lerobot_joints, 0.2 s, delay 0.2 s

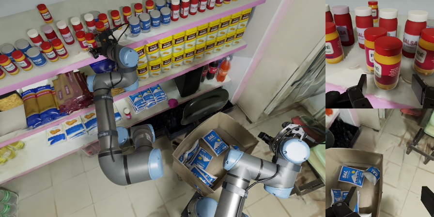R joints -73 -54 -111 -77 82 16, 373 -368 787, 50 0 -87, -2 -100 -2, 88. L joints -39 -49 -116 -40 121 -15, 222 580 931, 9 92 -37, 99 -10 0, 65. Camera -184 -175 1634, 40 32 -86, 63 -78 0
{"right_j1.pos": -73.4, "right_j2.pos": -53.7, "right_j3.pos": -110.9, "right_j4.pos": -76.6, "right_j5.pos": 82.3, "right_j6.pos": 15.5, "right_grip.pos": 100, "left_j1.pos": -39.3, "left_j2.pos": -49.4, "left_j3.pos": -116.4, "left_j4.pos": -39.6, "left_j5.pos": 121.0, "left_j6.pos": -14.7, "left_grip.pos": 74}

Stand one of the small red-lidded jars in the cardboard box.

{"right_j1.pos": -73.4, "right_j2.pos": -53.7, "right_j3.pos": -110.9, "right_j4.pos": -76.6, "right_j5.pos": 82.3, "right_j6.pos": 15.5, "right_grip.pos": 100, "left_j1.pos": -32.0, "left_j2.pos": -54.2, "left_j3.pos": -118.4, "left_j4.pos": -31.8, "left_j5.pos": 115.9, "left_j6.pos": -11.7, "left_grip.pos": 74}
